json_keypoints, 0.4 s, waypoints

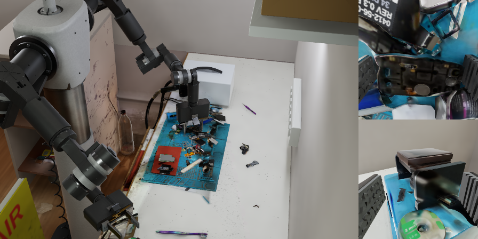R 421 -540 151, 80 -60 -6, -60 -80 1, 62. L 496 193 11, 0 0 -100, -86 -50 0, 74. Camera 785 -1495 1327, -16 79 -59, 98 20 0
{"right": {"points": [324.8, -468.8, 158.7, 445.2, -507.5, 150.8, 396.4, -573.2, 151.7]}, "left": {"points": [495.8, 193.5, 130.6, 455.3, 169.5, 10.5, 536.7, 217.0, 10.6]}}

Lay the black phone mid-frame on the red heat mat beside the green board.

{"right": {"points": [324.0, -469.8, 158.0, 444.4, -508.1, 150.4, 396.9, -573.1, 151.2]}, "left": {"points": [502.1, 190.0, 150.6, 463.1, 166.9, 30.8, 540.7, 211.9, 30.4]}}
